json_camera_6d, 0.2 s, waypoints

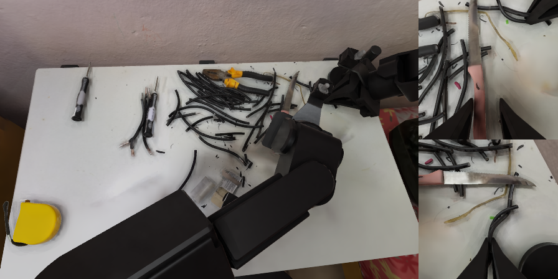R 267 -90 539, -57 14 81, 30 -88 37, 4. L 161 -15 497, 13 -17 98, 91 40 -5, 32. Camera 459, 10 -35 -93
{"right": {"position": [0.267, -0.090, 0.539], "rotation": [-0.767, -0.452, -0.455, 0.302, -0.880, 0.366], "gripper": 0.004}, "left": {"position": [0.161, -0.015, 0.497], "rotation": [0.383, -0.899, -0.211, 0.914, 0.402, -0.055], "gripper": 0.032}}

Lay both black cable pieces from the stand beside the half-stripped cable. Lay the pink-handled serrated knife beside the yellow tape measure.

{"right": {"position": [0.266, -0.087, 0.541], "rotation": [-0.769, -0.453, -0.452, 0.302, -0.880, 0.367], "gripper": 0.000}, "left": {"position": [0.161, -0.015, 0.499], "rotation": [0.380, -0.902, -0.207, 0.915, 0.399, -0.056], "gripper": 0.033}}
